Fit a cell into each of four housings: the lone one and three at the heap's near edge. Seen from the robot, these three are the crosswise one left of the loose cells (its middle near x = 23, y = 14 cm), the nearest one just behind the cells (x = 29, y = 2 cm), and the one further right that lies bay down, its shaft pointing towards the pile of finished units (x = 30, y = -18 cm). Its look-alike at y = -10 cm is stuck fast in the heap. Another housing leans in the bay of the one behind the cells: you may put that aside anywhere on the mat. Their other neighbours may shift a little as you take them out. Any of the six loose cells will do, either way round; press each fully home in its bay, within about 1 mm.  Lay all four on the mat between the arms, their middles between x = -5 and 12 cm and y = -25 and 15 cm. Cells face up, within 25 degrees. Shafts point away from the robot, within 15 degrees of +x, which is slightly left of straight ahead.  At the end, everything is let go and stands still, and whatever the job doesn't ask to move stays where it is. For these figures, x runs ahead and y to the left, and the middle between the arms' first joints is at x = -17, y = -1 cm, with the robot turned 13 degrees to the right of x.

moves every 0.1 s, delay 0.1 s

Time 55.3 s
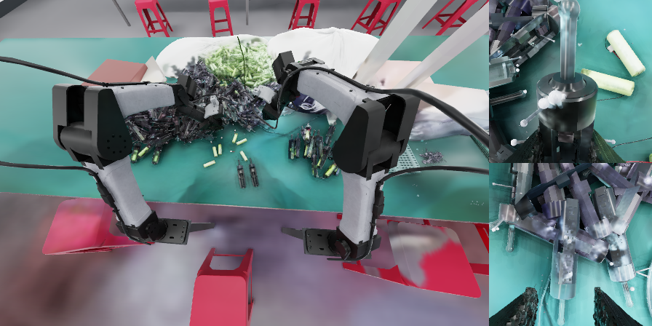C567 R519621359469591526546491588038 L470625349567574507505505400026

R500508494496498501500 L507478478492475507490
R500507495496499501500 L507481478492475506490
R500502498 L508480480493474506490
L508479481493474505490
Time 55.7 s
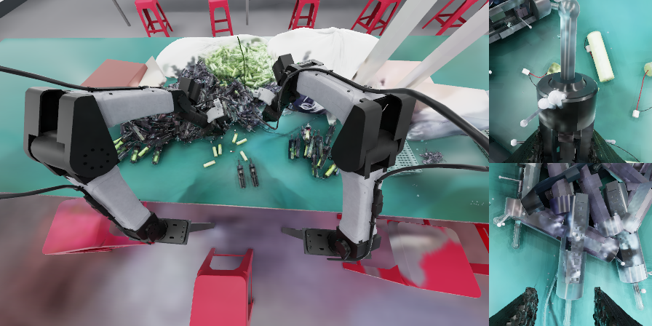C567 R519623358468592521545495589038 L471626340557582509527492404026

L507478481494474505490
L506479480494474505490
L506480479493473505490
L506481478493473506490
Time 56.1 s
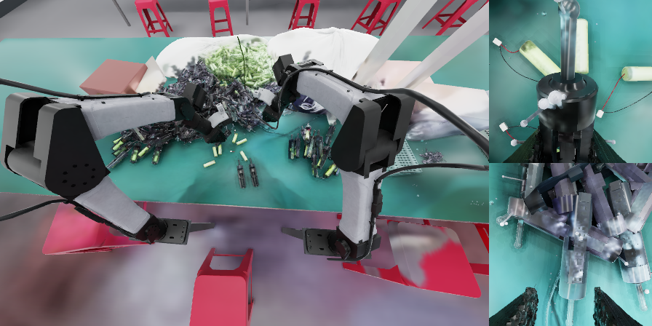C567 R519623358467592521545495589038 L473626332548587511549484414026

L505482477493473506490
L503484474492473506490
L501485471490473506490
L501486471490473507490
